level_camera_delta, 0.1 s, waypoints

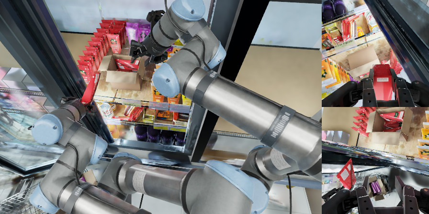R -88 512 556, -51 82 26, 86 50 12, 48. L -319 654 472, -5 65 76, -90 -35 24, 30. Camera 928, -1 83 56, 100 2 0

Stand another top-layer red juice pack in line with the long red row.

R395504506474516492501 L500500500501500499471
